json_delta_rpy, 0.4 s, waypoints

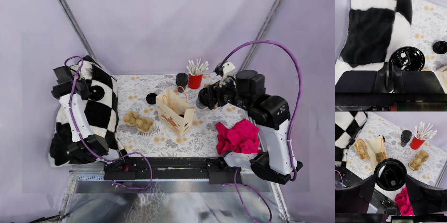R 205 -165 445, 74 48 -47, 55 -84 1, 70. L 316 457 313, 66 22 -71, 32 -95 0, 8. Camera -184 4 957, 51 2 -86, 1 -100 -2

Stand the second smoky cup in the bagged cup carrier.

{"right": {"position": {"x": -14.9, "y": 59.7, "z": -28.2}, "rotation": {"roll": -4.3, "pitch": 7.1, "yaw": 12.4}, "grip": 0.34}, "left": {"position": {"x": 0.0, "y": 0.0, "z": 0.1}, "rotation": {"roll": 0.0, "pitch": -0.1, "yaw": -0.1}, "grip": 0.00}}
